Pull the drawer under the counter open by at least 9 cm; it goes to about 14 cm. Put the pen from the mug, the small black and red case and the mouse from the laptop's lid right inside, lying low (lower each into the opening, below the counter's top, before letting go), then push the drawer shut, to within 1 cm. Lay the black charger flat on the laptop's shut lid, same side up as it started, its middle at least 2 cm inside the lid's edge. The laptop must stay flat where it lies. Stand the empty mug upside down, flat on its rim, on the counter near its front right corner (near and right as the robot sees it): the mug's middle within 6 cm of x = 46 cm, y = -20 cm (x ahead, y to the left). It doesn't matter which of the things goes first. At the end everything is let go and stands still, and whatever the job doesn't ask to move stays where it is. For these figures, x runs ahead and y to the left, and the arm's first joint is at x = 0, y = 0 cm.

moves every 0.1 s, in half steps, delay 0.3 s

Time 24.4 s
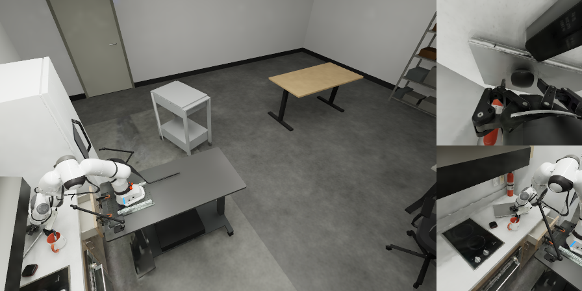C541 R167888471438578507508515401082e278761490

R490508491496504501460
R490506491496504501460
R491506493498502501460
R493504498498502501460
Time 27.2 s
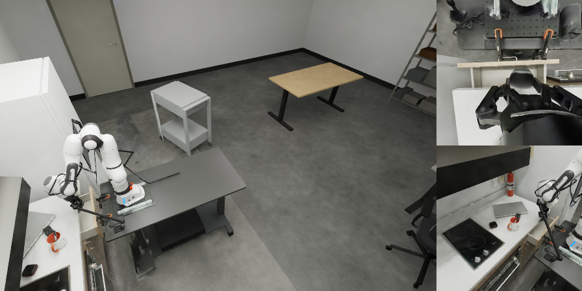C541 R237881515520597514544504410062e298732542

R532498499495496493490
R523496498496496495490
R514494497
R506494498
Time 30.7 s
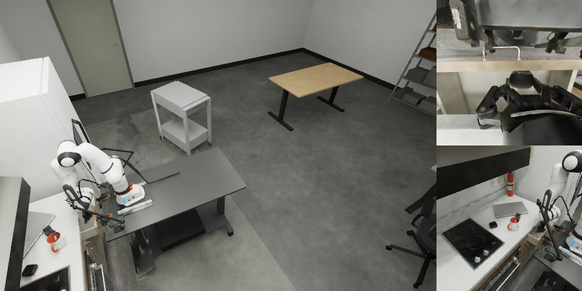C541 R239919514502600501546500411062e262751522

R488558485495498508490
R490550485496500506490
R490544485496500506490
R490532485495500504490
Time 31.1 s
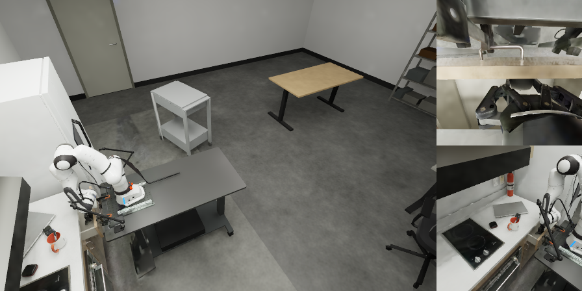C541 R239926515500600501547501411062e254758523

R490522485495502504490
R488516485495502504490
R489512487495502504490
R491510486495502504490
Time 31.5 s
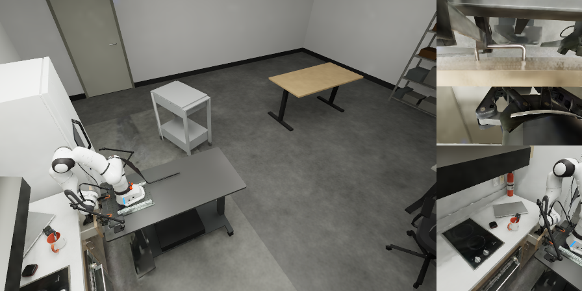C541 R239931515499600501547501412062e249764522

R491508488495502504490
R494506489495502504490
R496504491
R500502494
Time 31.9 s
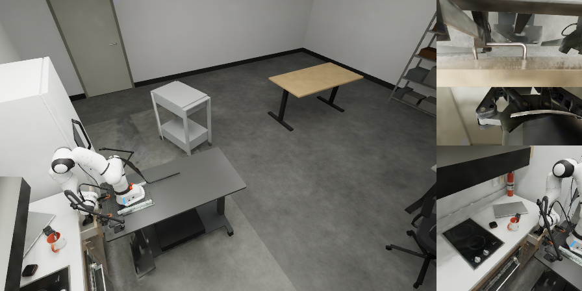C541 R238932514499600500547501412062e248765522

R500500496
hold
hold
hold
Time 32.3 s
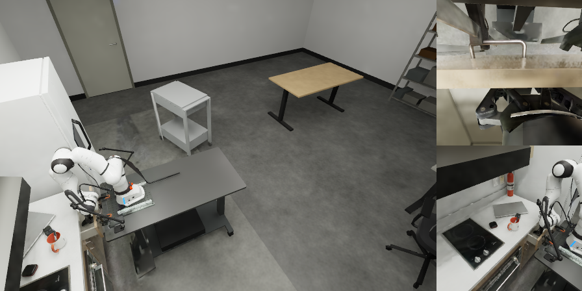C541 R237933514497600498547500412062e247767523

hold
hold
R501498502500500500520
R501498502500500500520
R501494502502500499520
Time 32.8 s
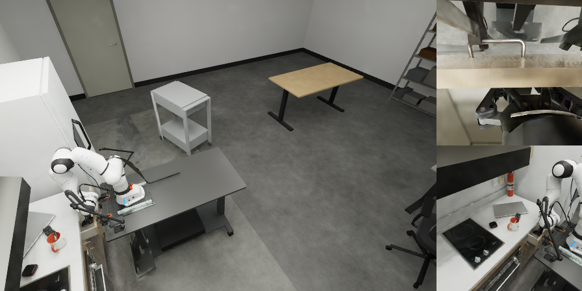C541 R237933513497600498547500412062e246767523

R501490504502500499515
R506470504503500497507
R508450505
R509424507504500494500
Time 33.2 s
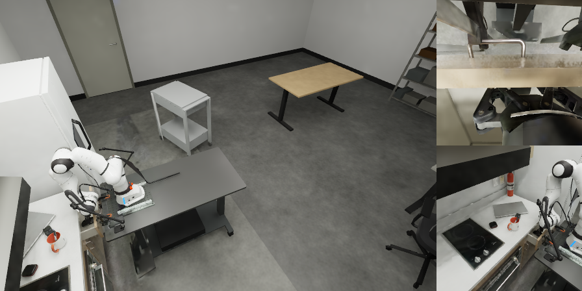C541 R237933513497600498547500412079e247767523

R512402508505500492500
R510382509508500488500
R512370508508500488500
R512354504510502486500
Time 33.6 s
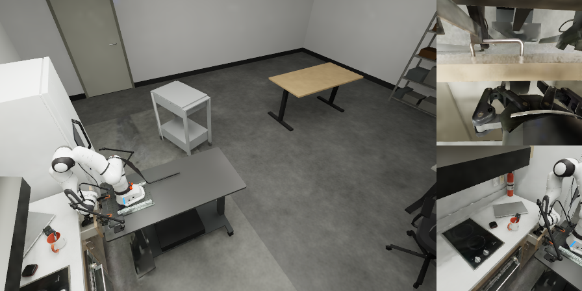C541 R237929513498600498547499412082e251762523

R515342499509502484500
R513338484508506482500
R513338473506510481500
R492368445502536489492
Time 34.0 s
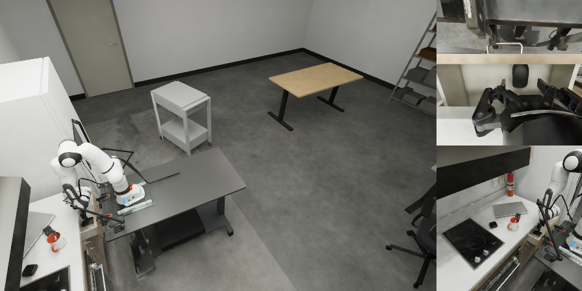C541 R235915515504600504548502412082e268748522

R461396421501558497492
R435424396501574504494
R420446385504582505500
R413458377504586505500
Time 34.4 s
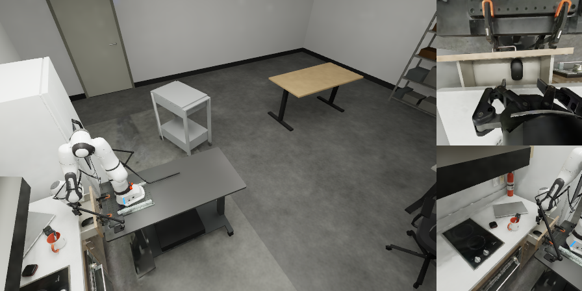C541 R233896511510599508543503410081e287736530

R407466373504590505500
R403470370502592506500
R403472368501592504500
R405476369501590502500
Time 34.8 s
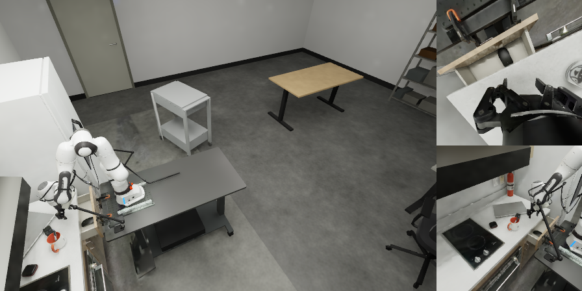C541 R219884494505600503498503400075e289736529

R405480374498588501500
R432512406499564498500
R458542439500540496500
R483544468502522495500
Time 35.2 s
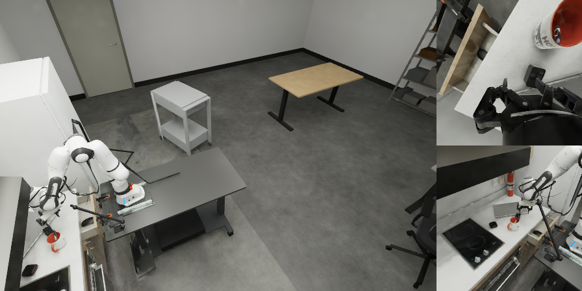C541 R204878475499600500453500412075e285739519

R497532482502512493500
R500512483499506496500
R502498482497504497500
R504494481497504497500
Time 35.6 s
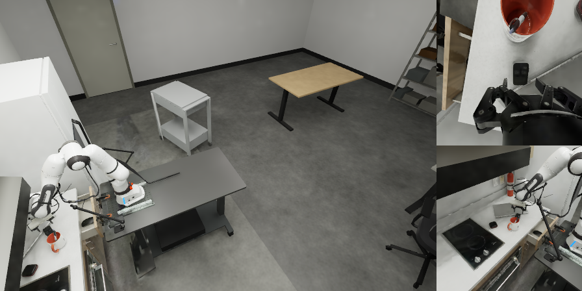C541 R197881467498600500435499424075e281745511

R506494483
R508496486
R508498493
R506500498
